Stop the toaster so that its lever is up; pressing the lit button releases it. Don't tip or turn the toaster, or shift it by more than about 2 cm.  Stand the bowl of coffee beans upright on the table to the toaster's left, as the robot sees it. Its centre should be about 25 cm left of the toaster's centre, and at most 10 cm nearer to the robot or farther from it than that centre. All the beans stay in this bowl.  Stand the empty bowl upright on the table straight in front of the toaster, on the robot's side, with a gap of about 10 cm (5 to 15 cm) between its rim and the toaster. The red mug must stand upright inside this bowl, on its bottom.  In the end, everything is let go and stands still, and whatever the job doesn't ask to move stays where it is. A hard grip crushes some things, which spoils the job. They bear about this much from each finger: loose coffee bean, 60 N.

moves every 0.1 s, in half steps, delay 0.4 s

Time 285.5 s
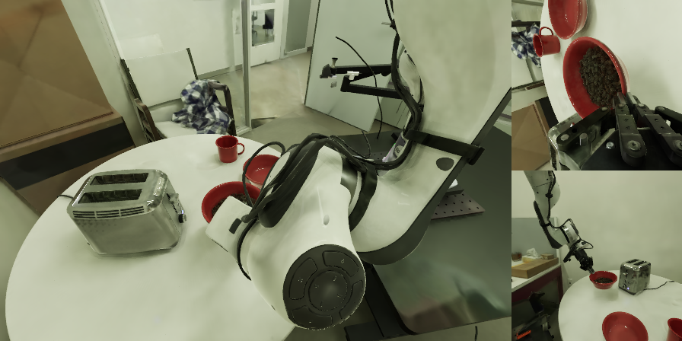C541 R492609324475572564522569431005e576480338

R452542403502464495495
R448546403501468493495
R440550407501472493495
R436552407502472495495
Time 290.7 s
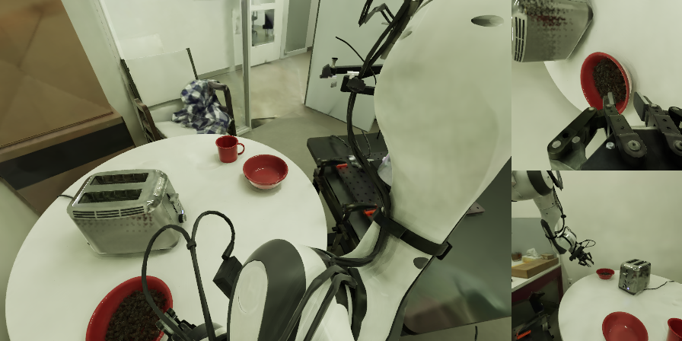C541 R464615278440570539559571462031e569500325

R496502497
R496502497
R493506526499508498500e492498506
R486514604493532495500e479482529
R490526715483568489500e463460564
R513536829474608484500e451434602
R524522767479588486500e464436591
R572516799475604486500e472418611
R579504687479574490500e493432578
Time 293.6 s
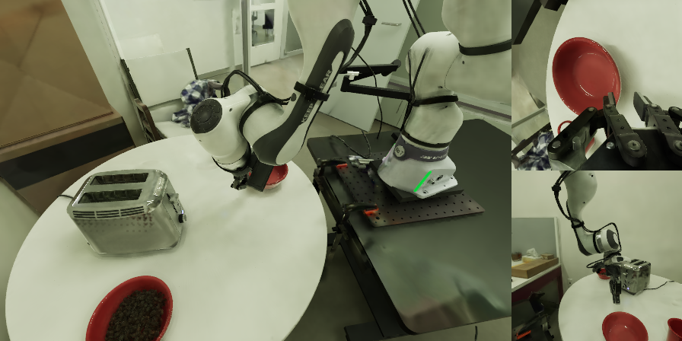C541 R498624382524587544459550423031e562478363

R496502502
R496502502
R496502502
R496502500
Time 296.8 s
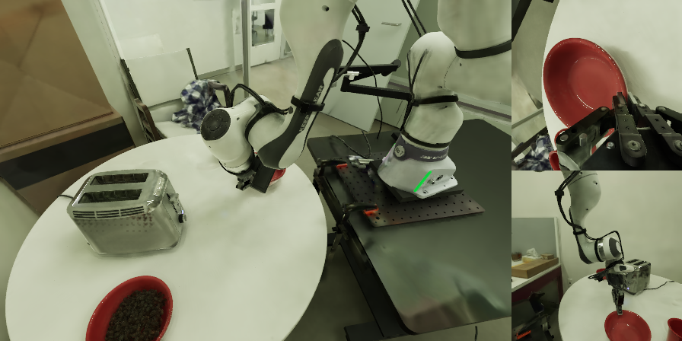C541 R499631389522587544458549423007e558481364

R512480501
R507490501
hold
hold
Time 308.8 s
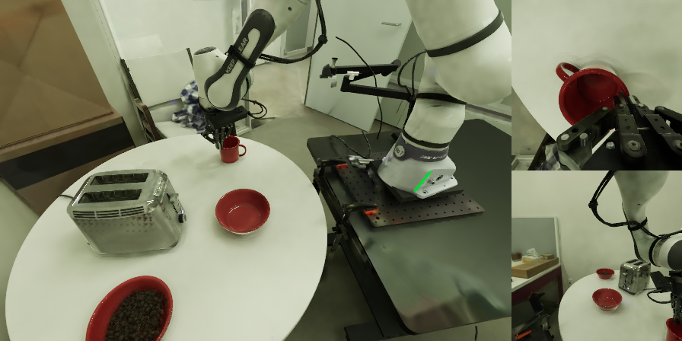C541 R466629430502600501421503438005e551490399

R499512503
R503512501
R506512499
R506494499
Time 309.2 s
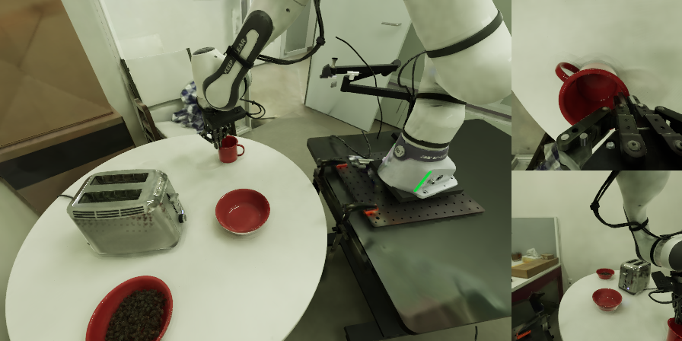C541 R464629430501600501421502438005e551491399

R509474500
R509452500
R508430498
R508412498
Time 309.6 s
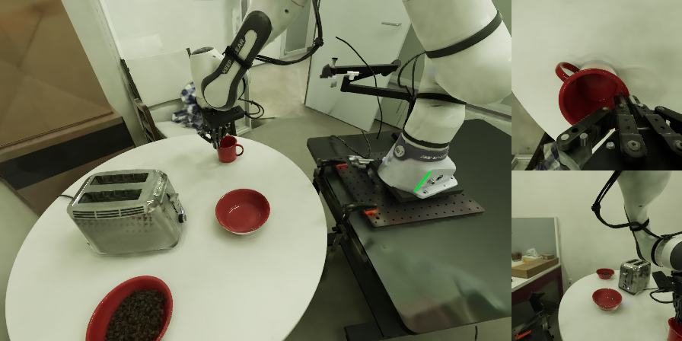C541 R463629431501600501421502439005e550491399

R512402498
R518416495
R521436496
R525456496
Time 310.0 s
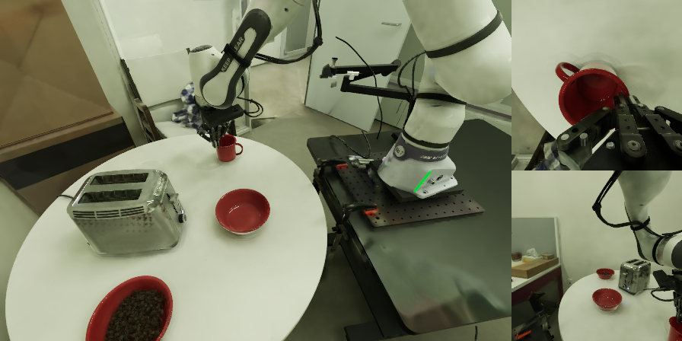C541 R462627431502600501421502439005e551491399

R525470496
R527472495
R525472496
R523472497
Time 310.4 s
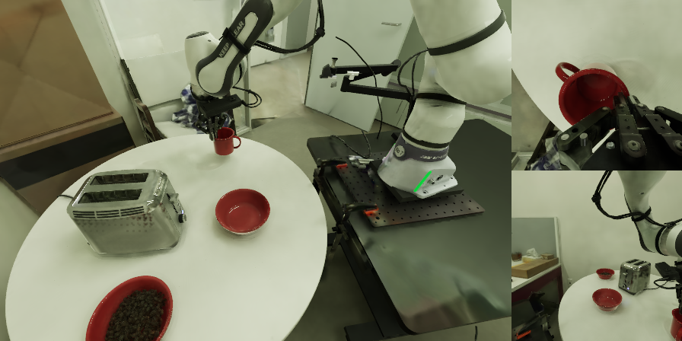C541 R461619431501600501421501439005e553487398

R519476497
R512484498
R506492499
hold
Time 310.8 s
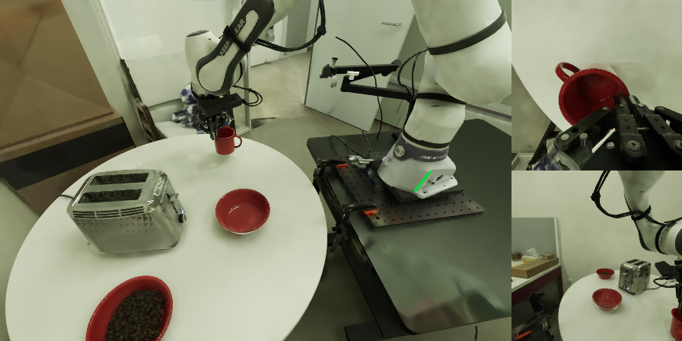C541 R462618431502600500421502439005e554486398

R498506501
R496506502
R496506505
R494504505
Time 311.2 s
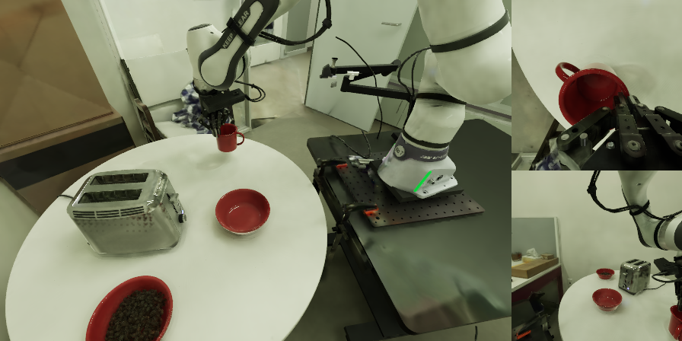C541 R464615430503600500421502439005e556483398

R493504504
R493504504
R492504502
R492504502
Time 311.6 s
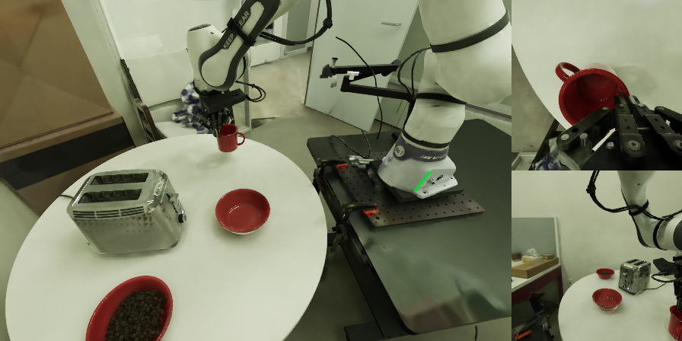C541 R465615430503600501421503438005e556483397

R498500479
R503494458
R510488432
R518482417
R526474407
R530466406
R533464408502504504495
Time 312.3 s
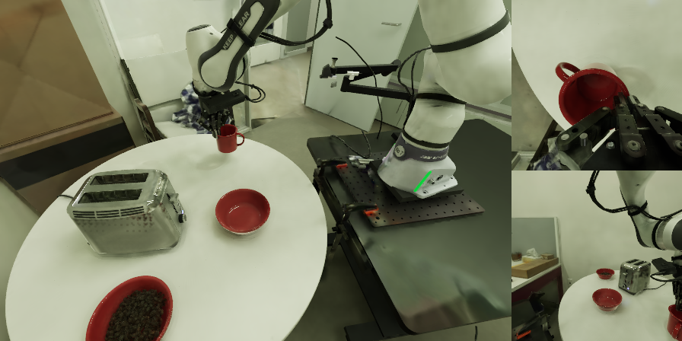C541 R464615428503600501422503437005e556483396

R536464409502504504495
R536468409500506504495
R535470407500506504495
R533474408500506504495
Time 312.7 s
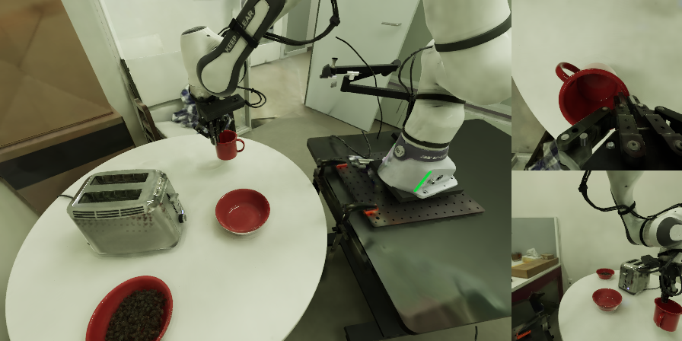C541 R466614415505600501423504436005e558480391

R533476408500506504495
R533480406500506504495
R533482408500506504495
R532484409501506506495
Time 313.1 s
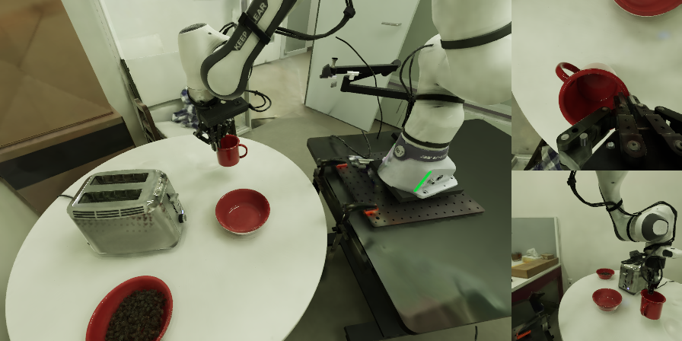C541 R469611401505600501424505436005e561476386

R532486409501506506495
R532488409500506504495
R532492409498506505495
R530494410498506505495
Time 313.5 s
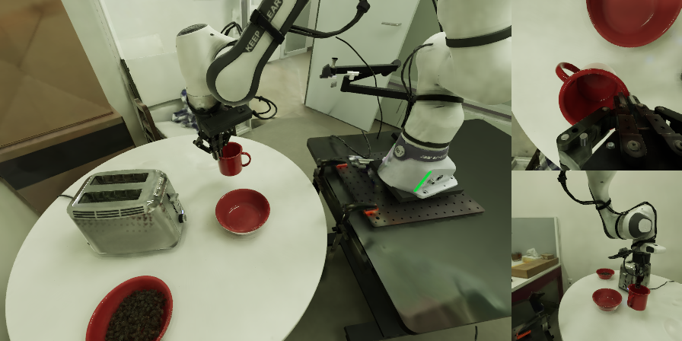C541 R472609387505600501424505435005e564473382

R529494413498506505495
R524494438500506504495
R521492444500506504495
R520492451500506504495
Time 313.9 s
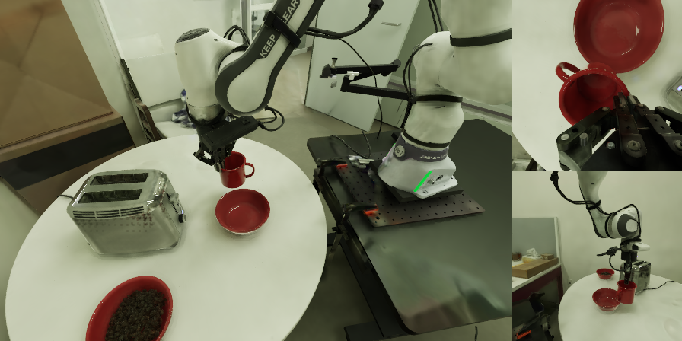C541 R475609373505600501424505435005e566472378

R518492452498506505495
R517492459498506505495
R516492465498506505495
R514490470500506504495
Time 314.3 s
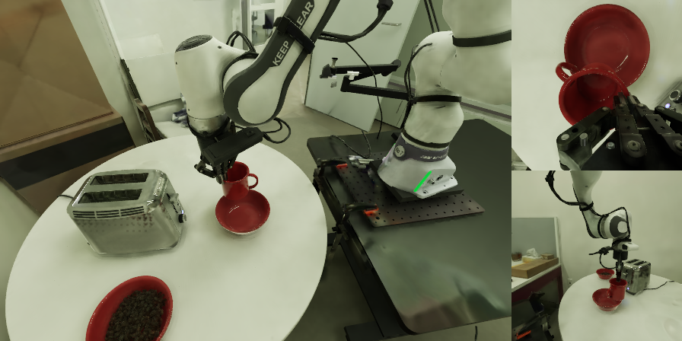C541 R478610363505600502424505435005e567472375

R513490473500506504495
R513490473500506504495
R514490475498506505495
R514492475498506505495
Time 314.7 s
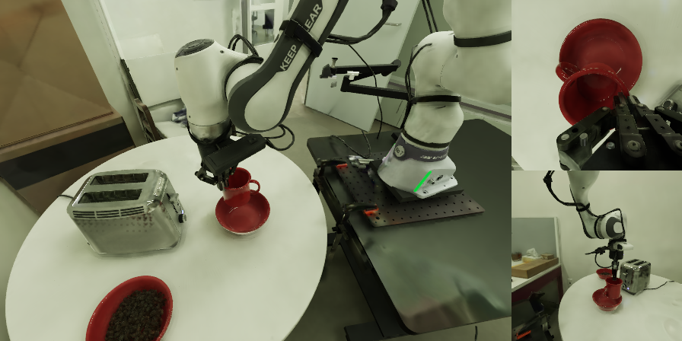C541 R479611357505600501424505435005e567471373

R513492477498506505495
R511490483500506504495
R510490488500506504495
R509490491497506504495
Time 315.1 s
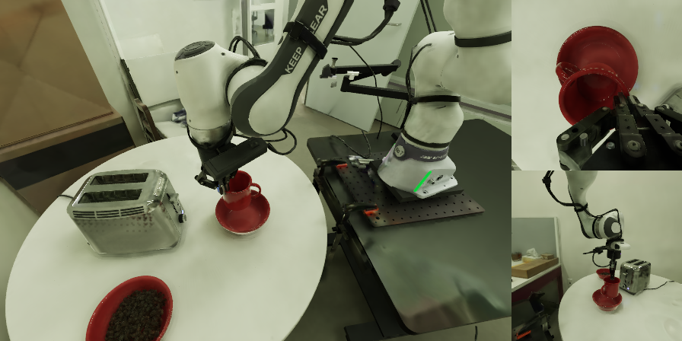C541 R480611354505600502424505435005e567471372

R508490494497506504495
R508490494497506504495
R508490494497506504495
R509490495497504504495
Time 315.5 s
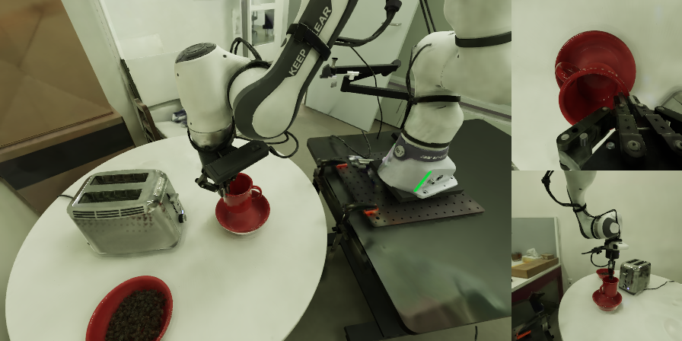C541 R480611352504600502424505435005e567471372

R507492496
R504494500
hold
hold
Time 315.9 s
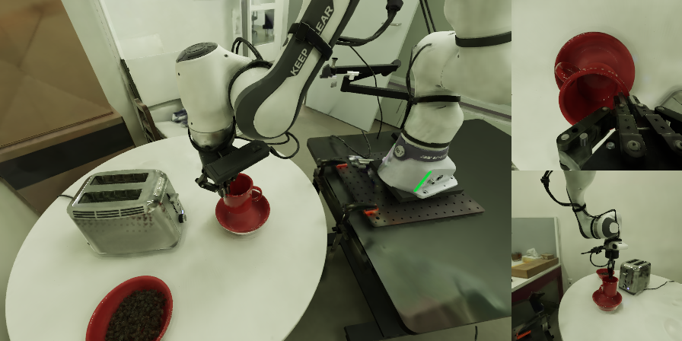C541 R480611352504600502423504436005e568471372

hold
hold
hold
hold
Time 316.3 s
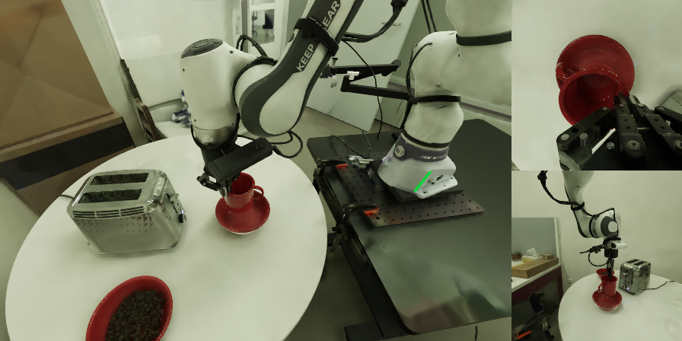C541 R481609351503600501423503437005e569470372

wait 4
R497524499
R497544499
R497566499
R497578499
R496580500
R491574500
R488560502
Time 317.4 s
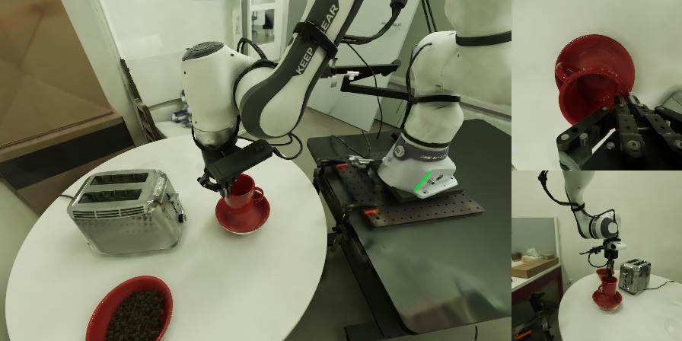C541 R481612351502600501423502437005e568471372

R486548503
R484534504
R486526503
R487518505
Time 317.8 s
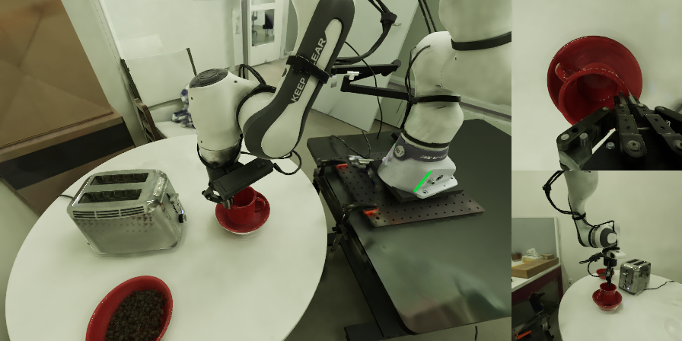C541 R482622351503600500423502437005e563475371

R487512505
R488510504
R489508506
R489508506503502501530
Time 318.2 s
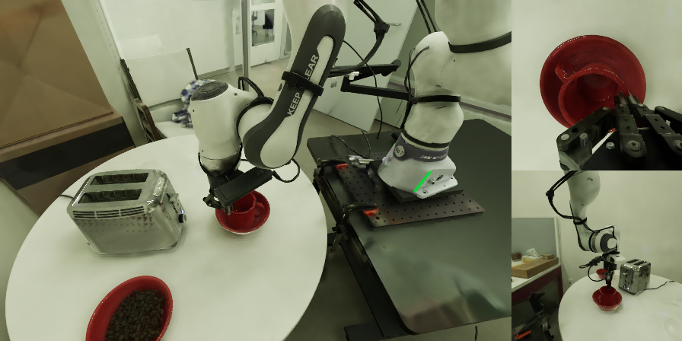C541 R482627351503600500423502437005e560478370

R489506506503502501530
R491500505503500501529
R493496504502500499519
R498472501502500499509
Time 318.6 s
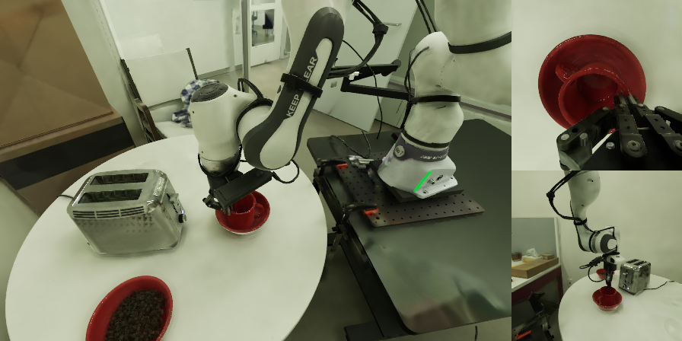C541 R482627351503600500423502437005e559479370

R500450500
R505426502
R513404502
R518392504503500494500
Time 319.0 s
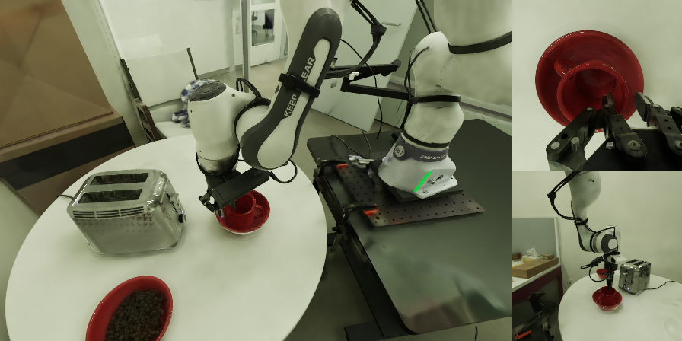C541 R480627351502600500422501437035e559479370

R522386502503500494500
R525392501502500495500
R527400500
R529430499502498495500
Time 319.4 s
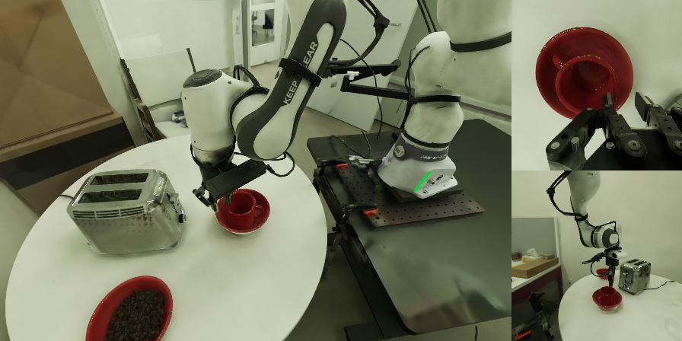C541 R477619351500600500422500437035e562476371

R530458498501498493500
R532482497501498493500
R530494498501498493500
R530496498501498493500
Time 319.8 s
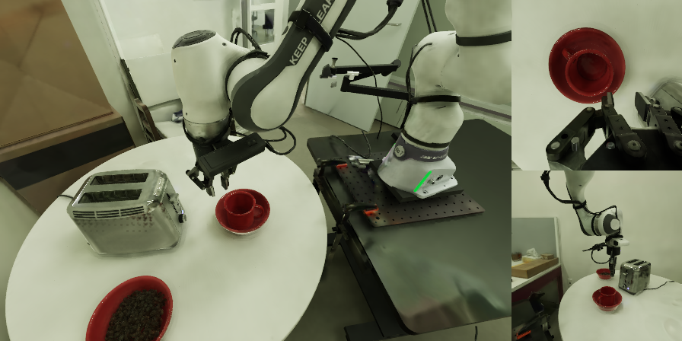C541 R476605351500600501422500437035e569470373

R528494497501498493500
R523492497
R517490498
R511492499
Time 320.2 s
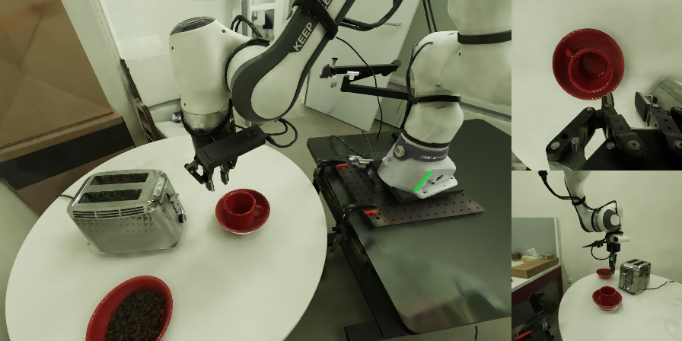C541 R477602352500600501422501437035e572468373

R506494499
hold
hold
hold
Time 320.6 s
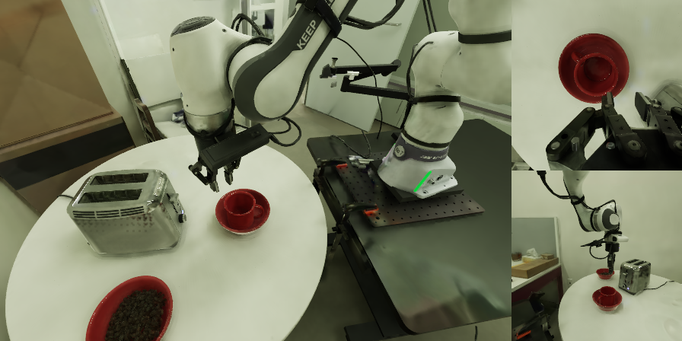C541 R480602351503600502422503437035e572468373

R497504499
R497502499
R497502499
R497502499
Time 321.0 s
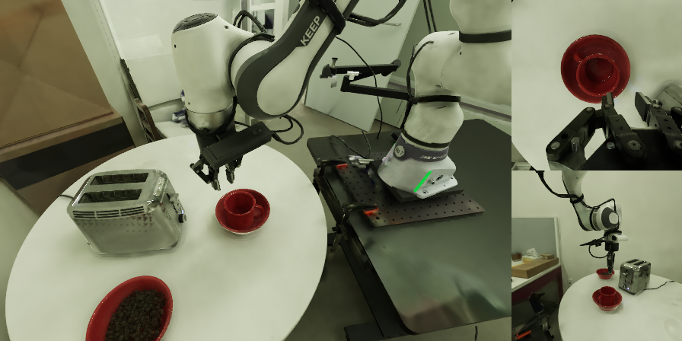C541 R481601351503600502422503437035e573467373

R497502499
R497502499
R497502499
R497502499
R497502499
R497502499
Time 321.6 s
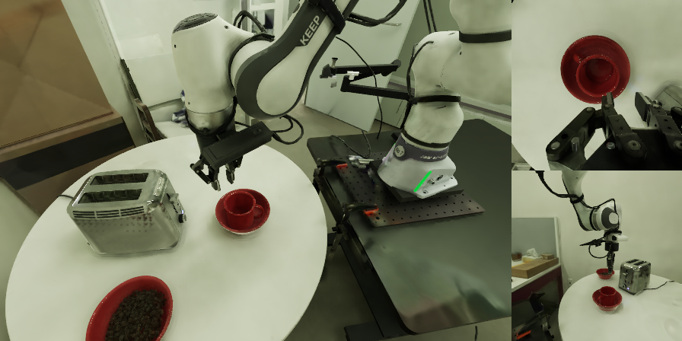C541 R481601351503600501422503437035e573467373

R497502499
R497502499
R497502499
R497502499
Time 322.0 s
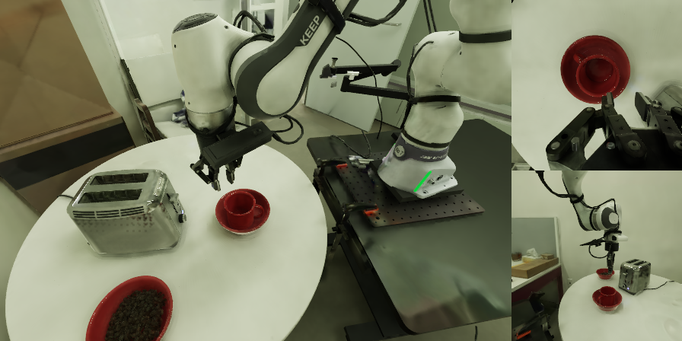C541 R481601351503600501423503437035e573467373

R497502499
R497502499
R497502499
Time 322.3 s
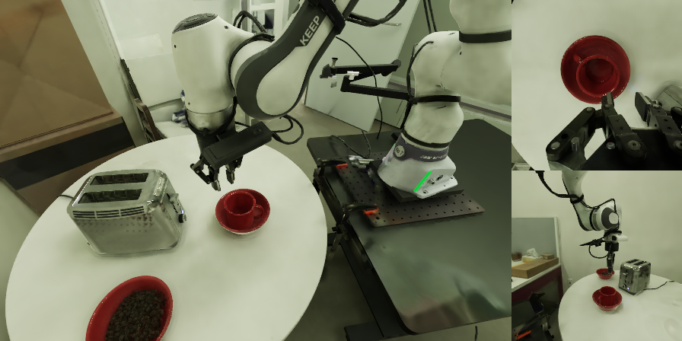C541 R481601351503600501423503437035e573467373

done
